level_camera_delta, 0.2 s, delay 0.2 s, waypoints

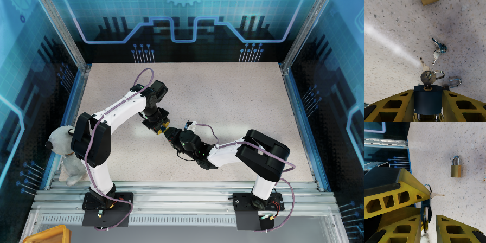R -75 847 444, -67 35 65, 34 93 -16, 11. L -95 849 465, 24 97 -6, 67 -13 73, 24. Camera 949, -1 86 51, 100 1 0

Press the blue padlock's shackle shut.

R501501498500500500520 L496501502501497503476
